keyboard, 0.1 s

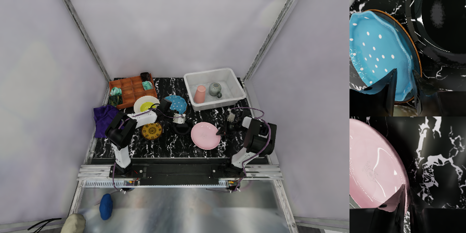R 298 949 426, -59 75 30, 80 58 12, 4. L -22 912 549, 54 75 38, -18 54 -82, 21. Camera 971, 0 86 51, 100 0 0

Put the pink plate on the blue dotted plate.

R> w1 x4 L> r1 w1
